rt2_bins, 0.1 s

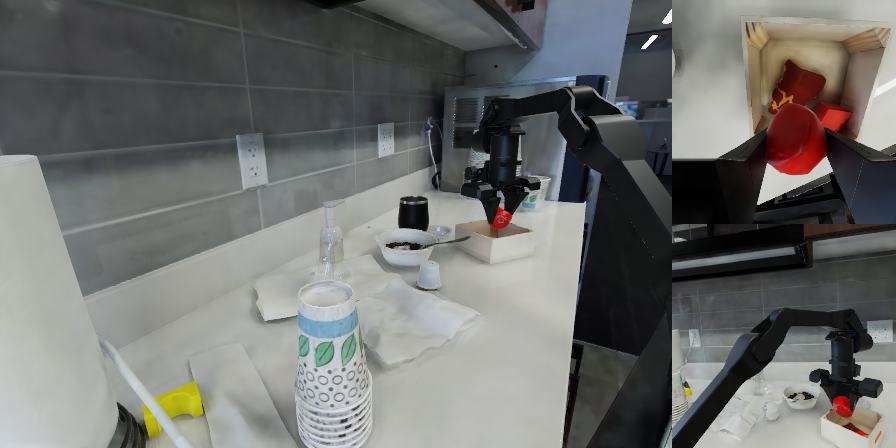R 367 -269 99, -2 1 -100, -37 -93 0, 42. Camera 48 534 342, 71 -64 -29, -68 -74 -5

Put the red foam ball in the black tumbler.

0 128 128 128 128 127 128 151
